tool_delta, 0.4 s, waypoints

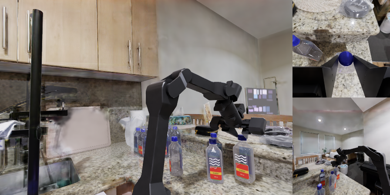R 384 144 588, 55 74 40, 59 0 -81, 27. Camera 344, 0 -5 100, 100 4 0

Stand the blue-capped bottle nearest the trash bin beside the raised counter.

R534437547500499500491
